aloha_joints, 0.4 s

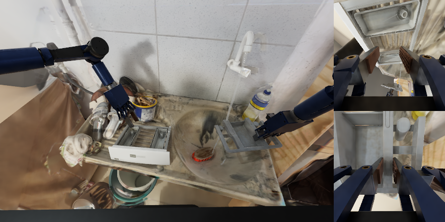R joints 6 -4 -133 92 70 50, 346 -370 144, 27 3 -96, 9 -100 0, 16. L joints -1 60 -59 -137 80 -111, 468 150 101, -35 -42 -84, 93 -30 -24, 41. Torso joints 131. Base. Camera 21 -2 619, 71 -1 -71, -1 -100 0
[-0.015, 1.043, -1.027, -2.388, 1.390, -1.944, 0.55, 0.111, -0.075, -2.319, 1.609, 1.229, 0.880, 0.21, 0.131, 0.000, 0.000, 0.000]

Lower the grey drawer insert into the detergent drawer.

[-0.015, 1.042, -1.027, -2.388, 1.390, -1.944, 0.54, 0.111, -0.075, -2.319, 1.609, 1.229, 0.880, 0.01, 0.131, -0.011, 0.016, 0.035]
